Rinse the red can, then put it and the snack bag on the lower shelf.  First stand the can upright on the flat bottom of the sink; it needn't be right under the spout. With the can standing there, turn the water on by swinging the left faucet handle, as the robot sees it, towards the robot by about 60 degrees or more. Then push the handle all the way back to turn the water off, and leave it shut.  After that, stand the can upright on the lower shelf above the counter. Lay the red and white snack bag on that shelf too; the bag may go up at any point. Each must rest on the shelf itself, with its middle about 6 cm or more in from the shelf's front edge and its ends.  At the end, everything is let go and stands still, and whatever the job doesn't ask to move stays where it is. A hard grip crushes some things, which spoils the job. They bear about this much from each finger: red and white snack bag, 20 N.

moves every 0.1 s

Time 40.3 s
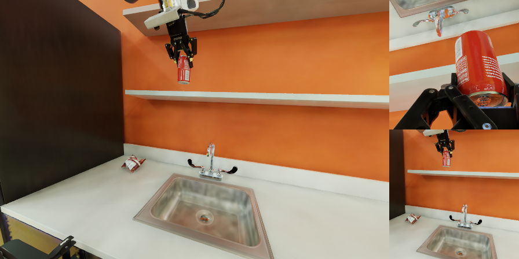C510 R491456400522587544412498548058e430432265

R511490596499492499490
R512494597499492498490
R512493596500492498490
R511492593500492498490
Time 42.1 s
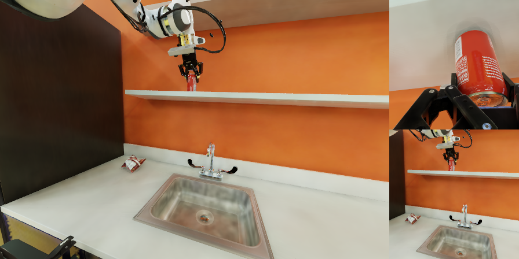C510 R499463442519589542409500541058e438445312

R496503512501497500490
R497503508
R498503506
R498503504
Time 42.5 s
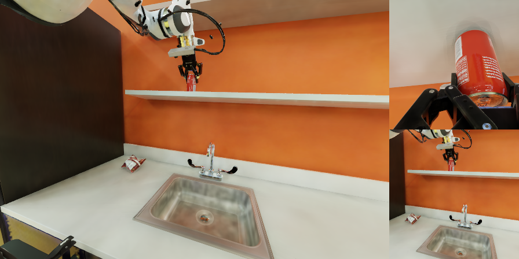C510 R498463444518589543408500539058e439446313

R499502502
R499502501
R499502501
R499502501
R499502501500500500530
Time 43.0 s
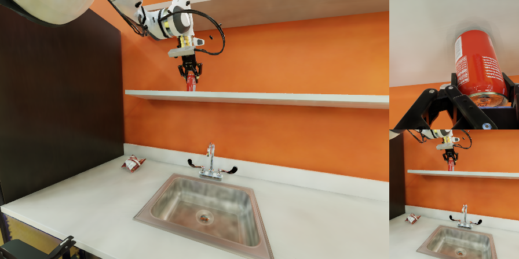C510 R498463445518588543408500539058e439446314

R500502500500500500530
R500502500500500500530
R500500499500500500522
R500495498501500499512
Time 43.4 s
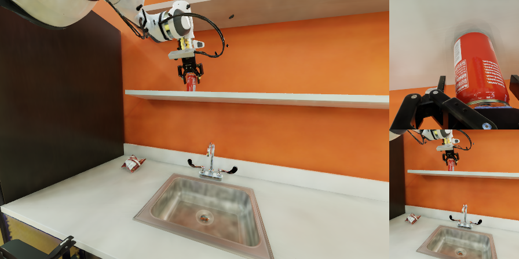C510 R498465445517589542408500539086e439447314

R500493497
R500493497
R500494497
R500496497
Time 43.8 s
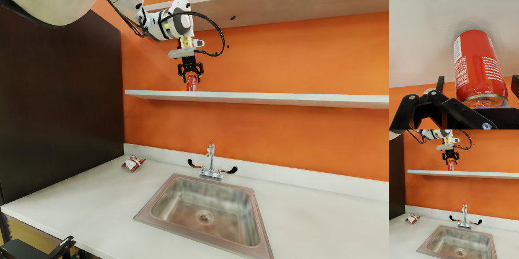C510 R498463445518588543408499539088e439446314

R500499497
R500501498
R500503498
R500503499
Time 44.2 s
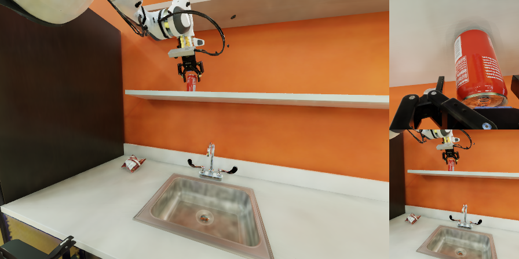C510 R498463445518588544408499539088e438446313

R496497485
R492490470
R484486454500502501500
R477484441500503502500
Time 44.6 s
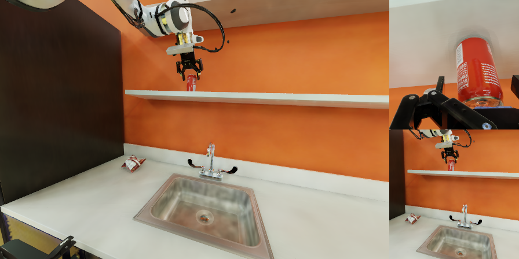C510 R497462441519588543408500538088e437443308

R463490435500507505500
R452498432501509507500
R441508434501512510500
R436516436502513511500
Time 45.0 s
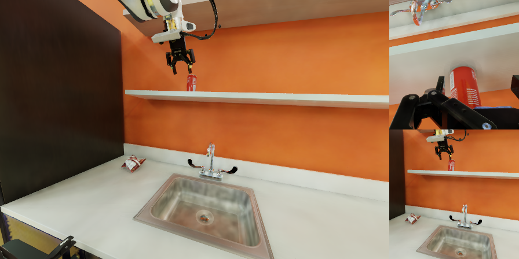C510 R483459422516589542410495544088e432434286

R434531447502516512491
R436543457503518513491
R442558476503521514484
R449569492504522514490
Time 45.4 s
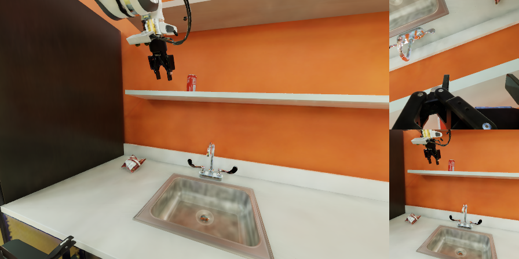C510 R462471411510590541419483556072e428431268

R455574504503523514482
R459576512503524514489
R461574515503525514481
R461571518503525515490
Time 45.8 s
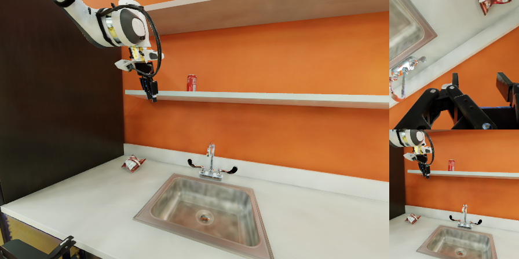C510 R447495412507591541434473570051e427431267

R462570521502525515481
R462570524502525516490
R461571526502525517481
R461572528501526517490
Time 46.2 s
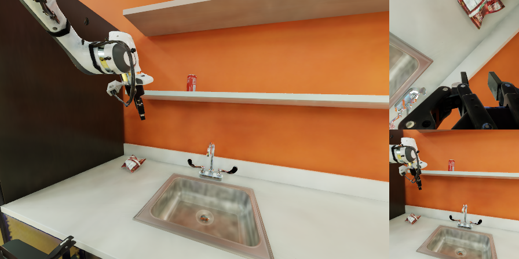C510 R435515415504591542450466579033e425431272

R461572529501526517481
R460572531500526517489
R462572533500526517484
R465572535499527517492
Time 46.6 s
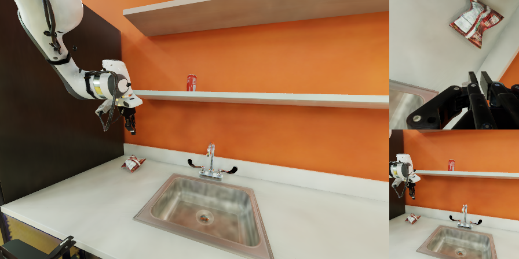C510 R421538419500591541472461587013e424433285

R470572539499527516489
R474571542499527515495
R480568547499526514500
R484565551499525512500
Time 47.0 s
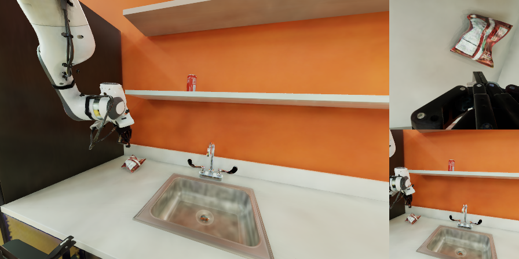C510 R409561424496592540498460592001e421439304

R492556550500522510500
R497548547500520509500
R500537542500517507499
R503528537500515506499
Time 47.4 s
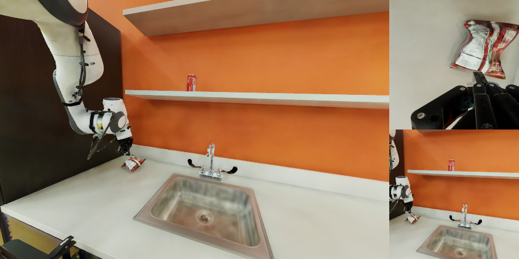C510 R405575431495592540513461591001e419447317

R505517531500512504499
R506509525500509503499
R507504521500508503499
R508502519500507503499
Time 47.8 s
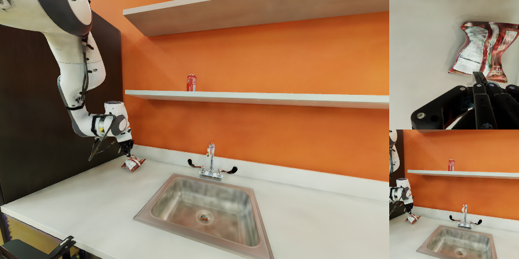C510 R405578434495592540516461591001e418450320

R508502518500507503499
R508503517500507502499
R508503515500506502499
R506502511500504501499
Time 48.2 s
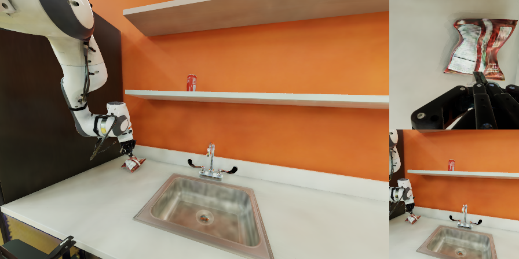C510 R406578437496591541521461590001e418451322

R502501507
R500499503
hold
R499498497
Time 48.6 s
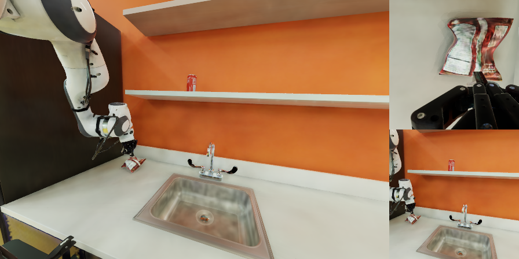C510 R407579439496591541523461589001e418453323

R499498496
R499499496
R499498497
R500498497
R500498497
R501498497
R501498497
R501498497
R501498497
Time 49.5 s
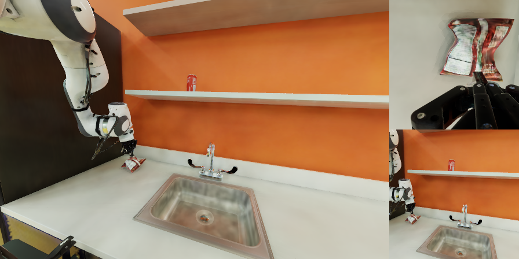C510 R406578439496591541523461589001e418452323

R501499497
R500500498
hold
hold
